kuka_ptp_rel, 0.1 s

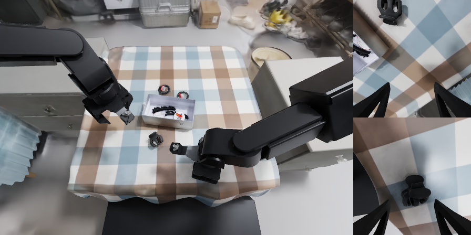R joints -64 23 121 -121 -60 -34 67, 328 -61 49, -1 1 -100, 97 -24 -2, 65. L joints 82 -44 -107 103 33 -62 -41, 462 210 129, 1 0 -100, -74 68 -1, 65. Torso joints 219. Base. Camera 216 24 545, 49 0 -87, 1 -100 0

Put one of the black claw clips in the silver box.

R: PTP_REL {A1 1.42, A2 0.28, A3 -1.89, A4 1.01, A5 1.03, A6 1.13, A7 0.48}
R: GRIP(67.2)
L: GRIP(66.8)
